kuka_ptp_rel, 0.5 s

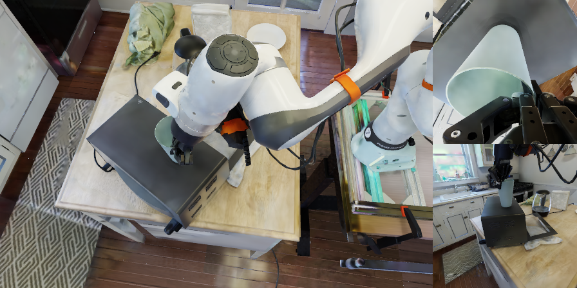R joints 4 8 19 -104 -16 129 17, 643 231 323, 37 -2 -93, -23 97 -11, 5. Camera 515 520 931, 5 -46 -89, -100 -9 -1

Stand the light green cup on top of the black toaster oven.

PTP_REL {A1 -0.13, A2 0.25, A3 0.05, A4 0.12, A5 0.31, A6 -0.06, A7 -0.16}
GRIP(0.0)
